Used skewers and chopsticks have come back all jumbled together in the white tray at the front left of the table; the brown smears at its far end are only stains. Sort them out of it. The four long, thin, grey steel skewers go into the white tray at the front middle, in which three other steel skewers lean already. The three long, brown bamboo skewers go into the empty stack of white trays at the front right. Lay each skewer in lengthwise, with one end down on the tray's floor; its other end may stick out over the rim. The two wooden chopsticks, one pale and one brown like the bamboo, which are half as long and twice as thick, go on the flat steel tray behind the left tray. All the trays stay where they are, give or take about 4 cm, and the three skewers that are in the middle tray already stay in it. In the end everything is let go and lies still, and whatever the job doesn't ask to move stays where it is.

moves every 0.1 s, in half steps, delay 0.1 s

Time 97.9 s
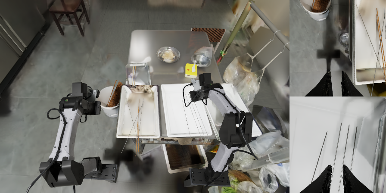C557 R576714385492592539598499521019 L435688350516590540599485493018

R450456495516506498500
R448456495516508500500
R448458493516510500500
R439458488516510500500
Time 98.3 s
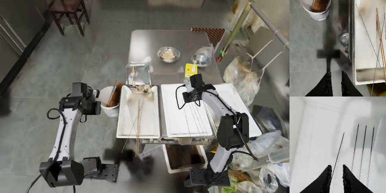C557 R564713382491592539597500523019 L435688350516590540599485493018

R453460491516508500500
R451460491516508502500
R451460491514508502500
R437460487514508502500
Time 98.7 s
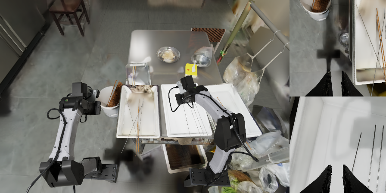C557 R553713379490592539597500524019 L435688350516590540599485493018

R451458491514508502500
R448458493514508502500
R448458495514510502500
R436458495514510502500
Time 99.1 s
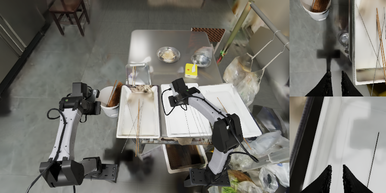C557 R542713375489592539597501525019 L435688350516590540599485493018

R448460499512508502500
R446466499510508501500
R448478497506510501500
R436484493506510499500
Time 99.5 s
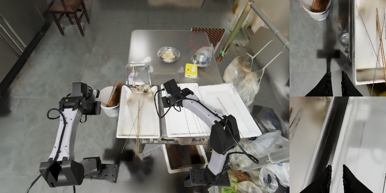C557 R530710373487590541597502526019 L435688350516590540599485493018

R450484495506508499500
R448482493506508499500
R446480497506508501500
R434478495506508501500
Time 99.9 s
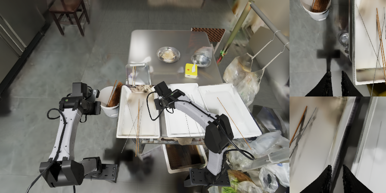C557 R519710370486591540596503527019 L435688350516590540599485493018

R450482495506508501500
R448482493506508499500
R448482493506508499500
R434482495506508501500
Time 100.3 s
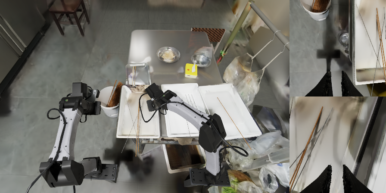C557 R508710368485591539596504528019 L435688350516590540599485493018

R450484493506508499500
R449488491506508499500
R448490493506508499500
R434492495506508501500
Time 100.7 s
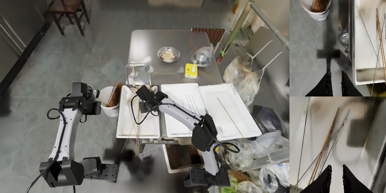C557 R496710365483591538596505528019 L435688350516590540599485493018

R452492495506508499500
R454500494504508499500
R460504495504508499500
R458504500506508501500
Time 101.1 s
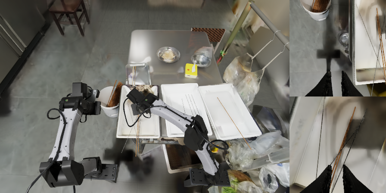C557 R486712362482591538595507529019 L435688350516590540599485493018

R462506497506506499500
R472500500506506499500
R479496505508508499500
R485494508508508499500
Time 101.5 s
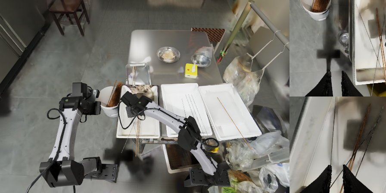C557 R479715360482591536595507530019 L435688350516590540599485493018

R489494509508508499500
R489494507508506499500
R491496507508506499500
R489494509508506499500
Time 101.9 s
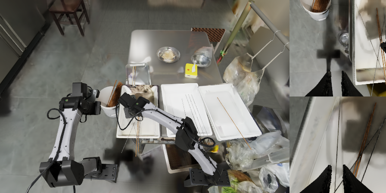C557 R476717359482591536595507529019 L435688350516590540599485493018

R489494509508506499500
R490492511508506499500
R499490510508506499500
R503488510508506499500
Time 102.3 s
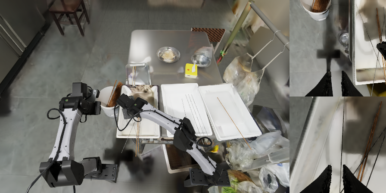C557 R474718359481591536595508529019 L435688350516590540599485493018

R505486511508506499500
R504486513508506499500
R504486513508506499500
R503486510506504499500
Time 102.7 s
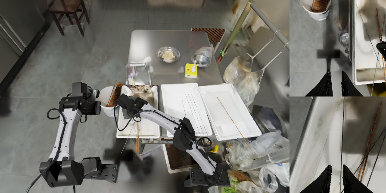C557 R474718359482591537596507528019 L435688350516590540599485493018

R501488508506504499500
R499490504
hold
R502504498
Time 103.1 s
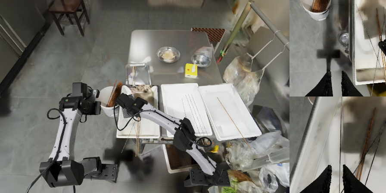C557 R474716360483590541596506527019 L435688350516590540599485493018

hold
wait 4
R500518498496500497500
R501534496495500495500
R501548496493500493500
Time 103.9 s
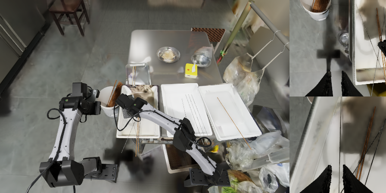C557 R475718360484590540596505527019 L435688350516590540599485493018

R501550494493498493500
R501536494495498495500
R501528494495498495500
R501528494497498495500
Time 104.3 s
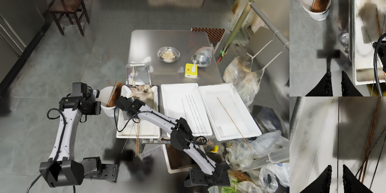C557 R475724360488592538596502527019 L435688350516590540599485493018

R501532494495498495500
R501522496
R501518496
R499516494496498497500
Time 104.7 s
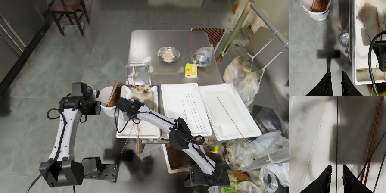C557 R475728359490593536596500526019 L435688350516590540599485493018

R499514496
R501518494
R501518494496498497500
R501514494
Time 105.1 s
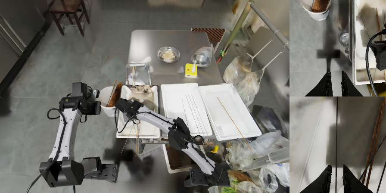C557 R476730359491593535596499526019 L435688350516590540599485493018

R501512494
R501512494
R501512494
R501512494
R501512494
R501512496
R501510496
R499508496
R498506498
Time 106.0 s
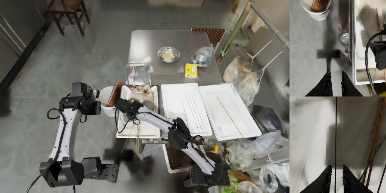C557 R476731359492593535596499526019 L435688350516590540599485493018

R496504497
R496502497
R496500499
R496500499
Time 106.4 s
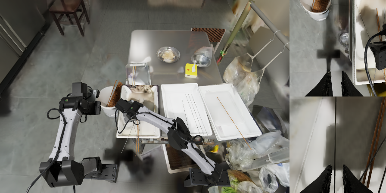C557 R476732359492594534596498527019 L435688350516590540599485493018

R496498501
R496496501
R496498501
R498498502
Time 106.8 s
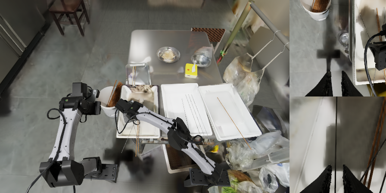C557 R476732358492594534596499527019 L435688350516590540599485493018

R498496502
hold
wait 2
R500498502500500500481
R500498500500500500481
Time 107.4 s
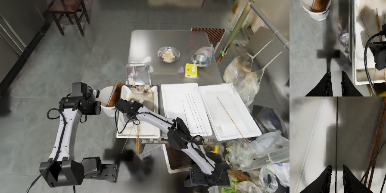C557 R476732359491594534596499527005 L435688350516590540599485493018

R498498500500500500495
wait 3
R498480502504500503498
R497464504505500505498
R497432504513502506498
R497402504523502507498
R499382504527502508498
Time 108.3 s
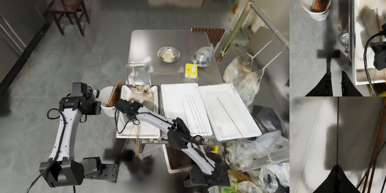C557 R475730358491593535596499528002 L435688350516590540599485493018

R503366506531502508498
R509384511527504508498
R514414514520506505498
R518442515514506502498
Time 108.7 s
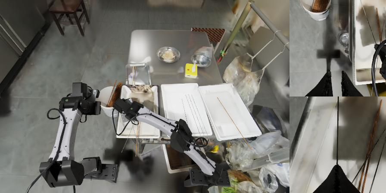C557 R473720358488590542596500528002 L435688350516590540599485493018

R516454512512506502498
R517456510512506502498
R517456510512504502498
R513456510510504503498
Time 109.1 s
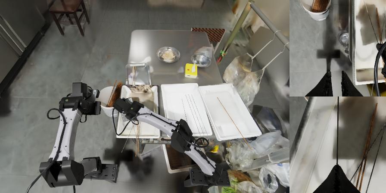C557 R475720358490589544596497528002 L435688350516590540599485493018

R505460509507504505498
R501474508505502505498
R499490506
R497500504
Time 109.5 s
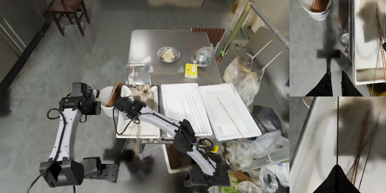C557 R475714359489588547596498527002 L435688350516590540599485493018

hold
hold
hold
hold
hold
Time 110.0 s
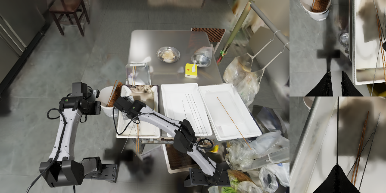C557 R475714359488587547596498527002 L435688350516590540599485493018

hold
R529502498498502500498
R559504496498504500498
R581500495500506500498
R584488505501508504498
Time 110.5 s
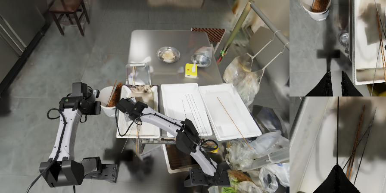C557 R483716356492589546597496525002 L435688350516590540599485493018

R579484511505508509499
R549492509503504506498
R550500503
R556504502499500504498
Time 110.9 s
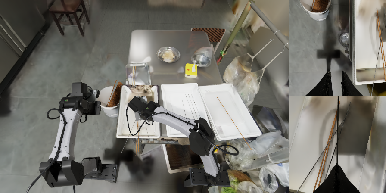C557 R495713358492587549598498520002 L435688350516590540599485493018

R577508494498502500498
R557502500
R552498501499500504499
R559504498499500504498
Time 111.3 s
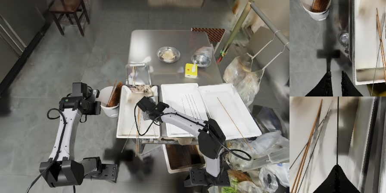C557 R508713358494587550599497516002 L435688350516590540599485493018

R578510491496500501498
R557506498
R553504497497500504498
R555508495497498504498
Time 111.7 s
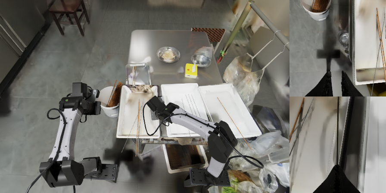C557 R519712358496586551599497512002 L435688350516590540599485493018

R574514488495500503498
R555508493
R553506497495498503498
R555508495495498503498
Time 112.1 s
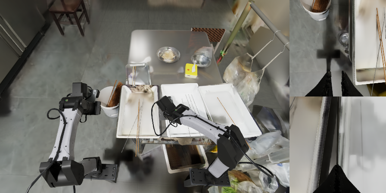C557 R531712357498586551600498508002 L435688350516590540599485493018

R570514489494498503499
R556512491496498501498
R551510493495496503498
R553512493495496503498
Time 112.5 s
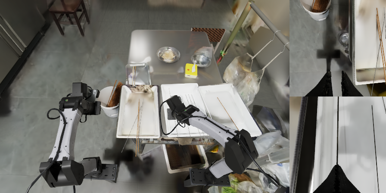C557 R543712357500586551600498504002 L435688350516590540599485493018

R568514489494498503498
R553512493
R538532491488494502498
R527554492481492503498
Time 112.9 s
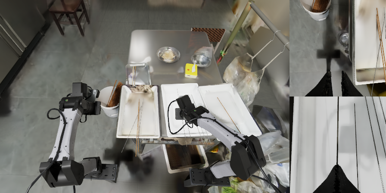C557 R555712357502586550600498500002 L435688350516590540599485493018

R524564487477492503498
R514568490475494503498
R495570491475492503498
R487572490473490502498
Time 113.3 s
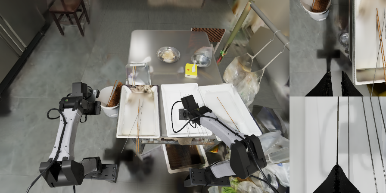C557 R559718356502590544600498501002 L435688350516590540599485493018

R489564490477492503498
R491548493483494504498
R491540495487494504498
R491542495489494505498
